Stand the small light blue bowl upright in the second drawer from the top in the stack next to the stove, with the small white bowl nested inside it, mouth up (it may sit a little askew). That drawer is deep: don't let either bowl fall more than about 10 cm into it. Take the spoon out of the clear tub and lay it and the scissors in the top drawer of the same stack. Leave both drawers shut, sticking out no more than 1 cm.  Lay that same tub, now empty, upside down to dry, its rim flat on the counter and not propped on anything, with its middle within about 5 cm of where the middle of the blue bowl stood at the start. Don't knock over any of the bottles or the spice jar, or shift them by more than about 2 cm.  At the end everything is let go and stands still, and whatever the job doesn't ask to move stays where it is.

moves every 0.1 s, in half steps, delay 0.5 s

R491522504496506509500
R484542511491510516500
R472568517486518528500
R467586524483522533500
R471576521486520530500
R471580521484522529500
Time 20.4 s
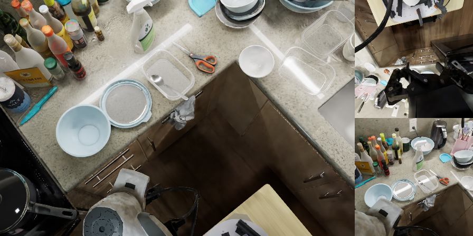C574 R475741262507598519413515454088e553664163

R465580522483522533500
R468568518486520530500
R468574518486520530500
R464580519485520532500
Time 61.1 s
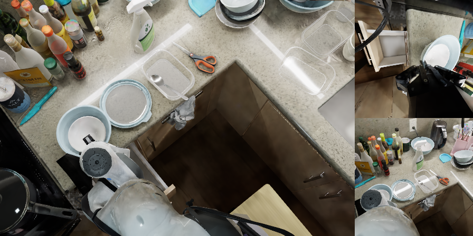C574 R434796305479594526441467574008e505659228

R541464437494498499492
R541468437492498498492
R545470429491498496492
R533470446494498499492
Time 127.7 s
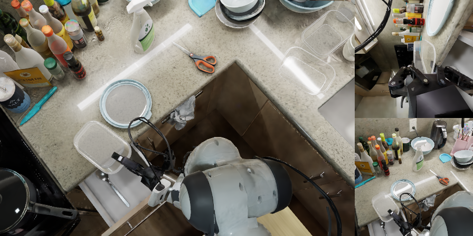C574 R446798301413505549505600499059e528677262

R489488512507504507490
R489486514507504507490
R489486512507504507490
R489486512507504507490
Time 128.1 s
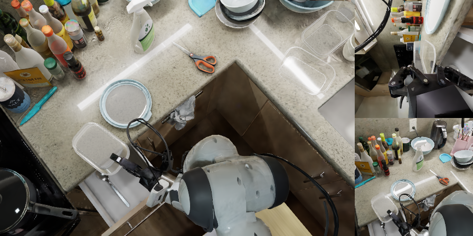C574 R445800300413505549504600497059e528679264

R492490511505504505490
R496494507504504503490
R501498506
R503500505
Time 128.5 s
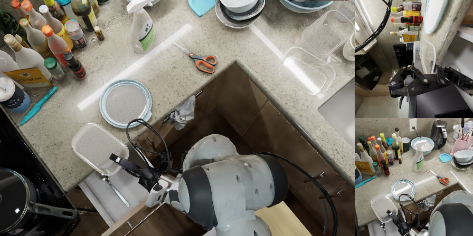C574 R444800300413504549503600497059e528680265

R505500505
R505500503
R504498503
R504498501
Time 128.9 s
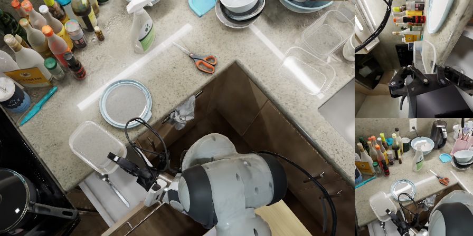C574 R442799301413501549500600499059e528681265

hold
hold
hold
hold
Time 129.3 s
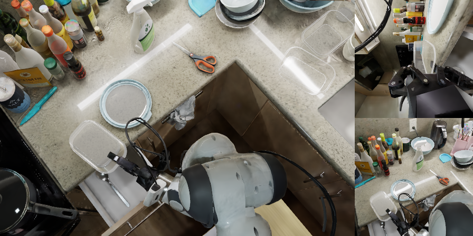C574 R443799302413500550500600500059e528681266

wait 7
R500510500
R500520500
R500520500
R500528502
R501532504
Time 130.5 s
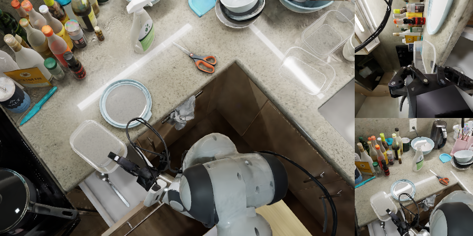C574 R443799302414500550500600499059e528682266

R501534506
R499534506
R499534506
R497532505
R497530504
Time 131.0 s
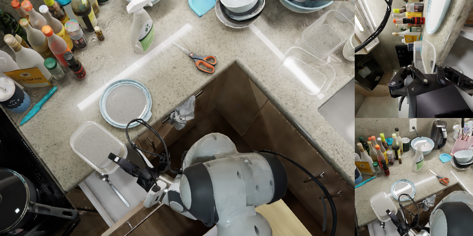C574 R443800301414501550501600499059e528682267

R495522503
R494516501503496505490
R496514499502496502519
R496514499502494502519
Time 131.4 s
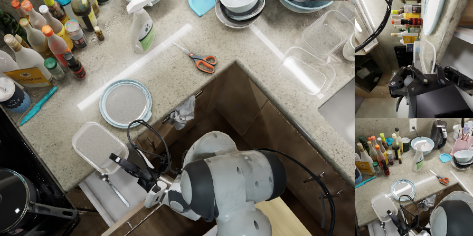C574 R443804301414502551502600499059e529685269

R496514499502494502519
R496514497502494502512
R496514499
R496510497
